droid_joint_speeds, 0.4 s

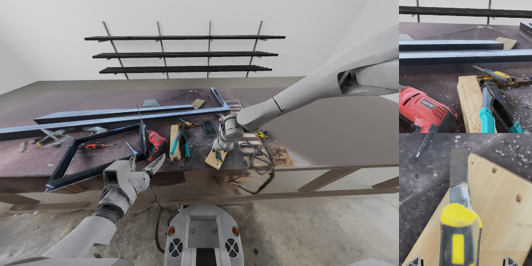R joints 56 -30 -141 -116 154 9 -46, 508 -99 53, 35 1 -94, 1 -100 0, 64. L joints 129 -4 -7 -163 -6 16 -7, 348 253 227, 93 -1 -36, 0 -100 4, 119. Base. Camera 64 27 653, 71 0 -70, 0 -100 0

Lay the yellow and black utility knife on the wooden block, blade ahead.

[0.42, -0.25, 0.01, -0.66, 0.13, 0.12, -0.27, 0.45, 0.00, 0.00, 0.00, 0.00, 0.00, 0.00, 0.00, 0.01, 0.000, 0.000, 0.000]
